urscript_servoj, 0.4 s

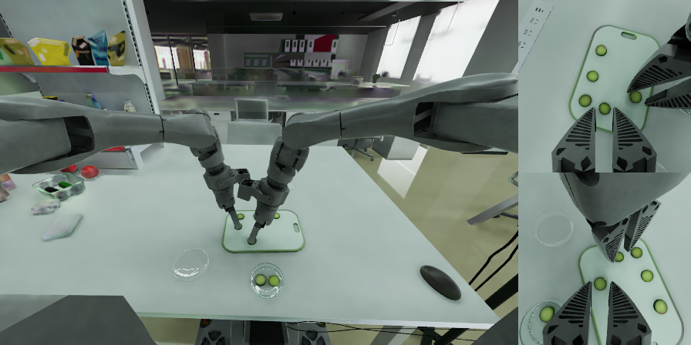R joints 11 -26 -107 -98 89 -59 3, 221 38 40, 9 26 -96, 95 -30 1, 41. L joints -3 40 98 -94 -49 62 -39, 287 104 38, 6 -20 -98, -95 -31 0, 40. Base. Camera -240 26 557, 87 -1 -50, -1 -100 1
servoj([0.1869, -0.4609, -1.8607, -1.7182, 1.5575, -1.0301, 0.0496]) # right
rq_move(168) # right
servoj([-0.0592, 0.7001, 1.7135, -1.6442, -0.8471, 1.0877, -0.6893]) # left
rq_move(169) # left
set_base([0.000, 0.000, 0.0000])

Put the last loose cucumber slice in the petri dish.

servoj([0.1753, -0.4550, -1.8584, -1.7109, 1.5575, -1.0307, 0.0492]) # right
rq_move(166) # right
servoj([-0.0576, 0.6939, 1.7160, -1.6363, -0.8471, 1.0841, -0.6906]) # left
rq_move(166) # left
